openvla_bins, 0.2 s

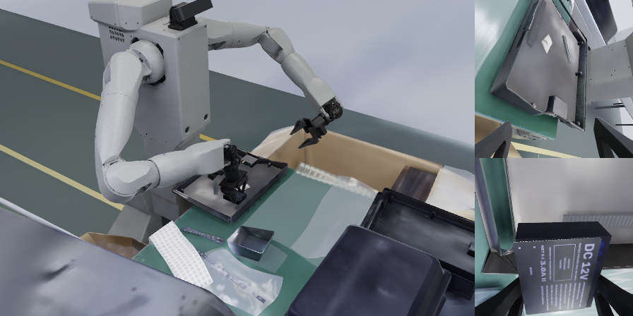R 1 146 1946, 19 80 57, 52 -57 64, 56. L 255 -78 2189, -79 60 -16, -54 -79 -30, 71. Camera 1309, 0 -83 -56

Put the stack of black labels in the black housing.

123 125 146 130 129 129 147 128 128 128 128 128 128 203
